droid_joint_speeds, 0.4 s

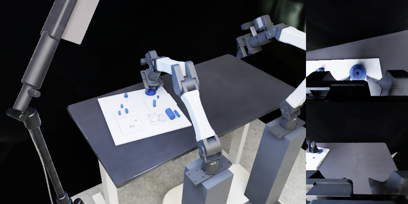R joints 0 72 73 -41 -1 -1, 339 -251 235, 77 0 -64, 1 -100 0, 74. L joints -8 141 124 -36 2 3, 581 164 36, 58 -12 -80, -20 -98 0, 53. Camera -520 848 886, 69 -43 -58, -53 -85 0

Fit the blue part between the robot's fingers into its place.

[0.00, 0.00, 0.00, 0.00, 0.00, 0.00, 0.00, 0.00, 0.00, 0.00, 0.00, 0.00, 0.00, 0.28]
